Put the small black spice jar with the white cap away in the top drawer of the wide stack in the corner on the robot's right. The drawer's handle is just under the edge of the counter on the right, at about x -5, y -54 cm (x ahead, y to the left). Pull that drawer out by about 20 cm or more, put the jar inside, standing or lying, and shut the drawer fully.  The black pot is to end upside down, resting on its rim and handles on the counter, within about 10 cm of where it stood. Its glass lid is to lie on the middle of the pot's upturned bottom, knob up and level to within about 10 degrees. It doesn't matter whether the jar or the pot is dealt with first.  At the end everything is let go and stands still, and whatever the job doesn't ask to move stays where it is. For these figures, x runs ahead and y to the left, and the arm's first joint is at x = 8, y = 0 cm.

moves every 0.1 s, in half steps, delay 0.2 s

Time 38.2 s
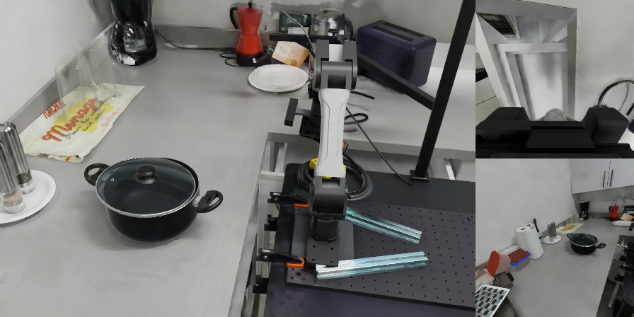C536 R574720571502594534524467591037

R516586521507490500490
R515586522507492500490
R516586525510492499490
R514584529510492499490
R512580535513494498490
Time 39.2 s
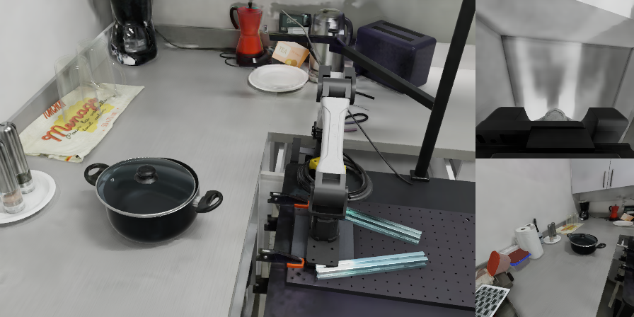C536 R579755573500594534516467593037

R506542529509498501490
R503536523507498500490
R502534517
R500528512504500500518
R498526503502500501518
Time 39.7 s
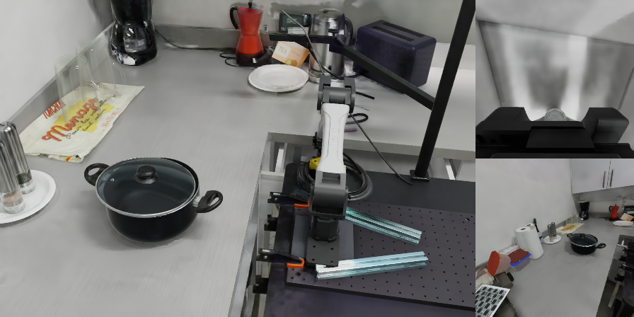C536 R581763576500593536516464592037

R497526498499500502518
R498522496
R499516502
R498510503
R499504506
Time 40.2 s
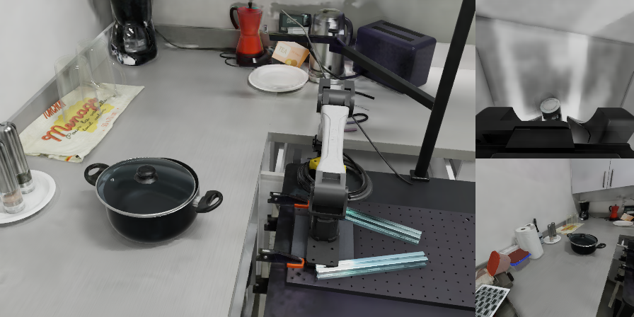C536 R581766576500593537516464592054

R500500504
R499482495497500501500
R497466482492500502500
R494448471487502502500
R489428466483502502500
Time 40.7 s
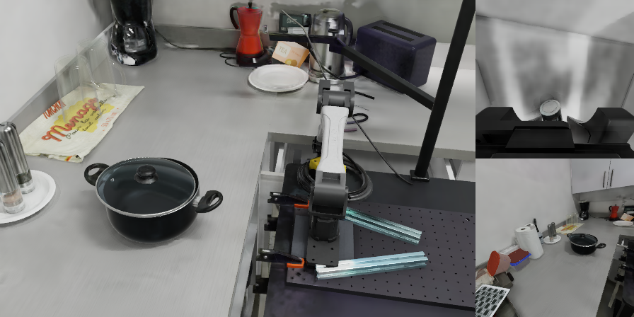C536 R581767576500593537516463592054

R485408470484502500500
R480400470482502499500
R475402460479504497500
R466408451476504498500
R461416439469502498500
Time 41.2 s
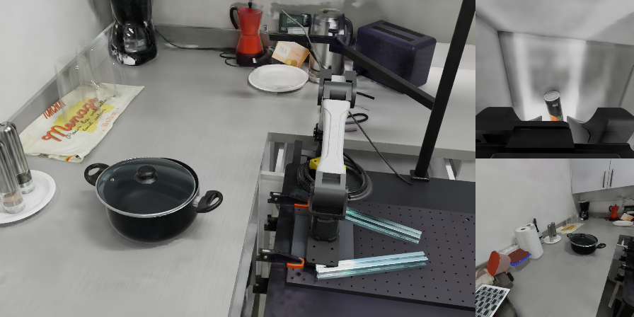C536 R580755573499595531517470594054

R464420431466502499500
R468424426460502498460
R472426424458504497460
R473426427455502497460
R472424428455502497481
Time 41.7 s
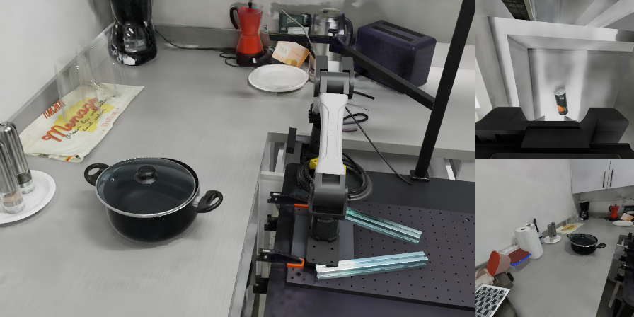C536 R574743565497599515517485597031

R474424425453500498500
R474424421450500499500
R475430414447500500500
R477440411449500501500
R481458420456500500500
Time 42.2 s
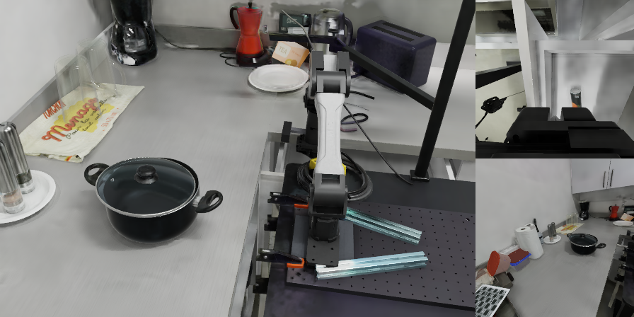C536 R569733557496599491517510598000

R483472421458500501500
R484480428462500501500
R486484436465498501500
R484484444469498501500
R485484454474498501500
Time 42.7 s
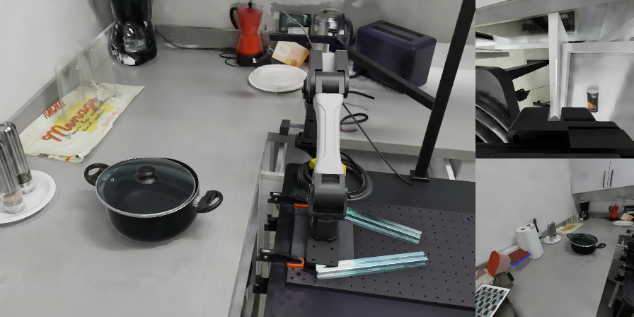C536 R567727547494596471517529594000

R486486464480498502500
R486488469480500502500
R486492469480500502500
R484494468480498502500
R485494466480498502500
